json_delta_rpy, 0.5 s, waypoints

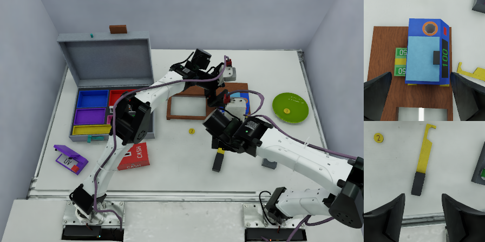R 209 -142 178, 59 -7 -80, -7 -100 3, 54. L 442 -154 113, 2 -86 -51, -100 -1 -3, 88. Camera -166 6 976, 49 0 -87, 1 -100 0

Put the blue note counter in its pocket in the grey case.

{"right": {"position": {"x": 4.2, "y": -0.8, "z": 16.0}, "rotation": {"roll": 0.7, "pitch": -1.9, "yaw": 0.1}, "grip": 0.62}, "left": {"position": {"x": -10.7, "y": -11.8, "z": -14.2}, "rotation": {"roll": -0.3, "pitch": 1.8, "yaw": -1.9}}}
